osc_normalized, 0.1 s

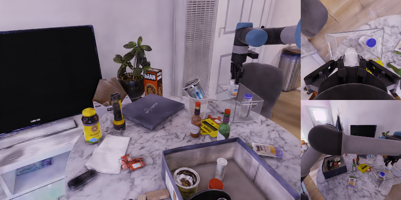R 687 -432 189, 0 0 -100, -71 71 0, 43. Camera 265 604 582, 66 -60 -44, -69 -73 -3

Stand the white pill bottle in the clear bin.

[-0.001, 0.001, -0.035, 0.000, 0.000, 0.000, 0.92]
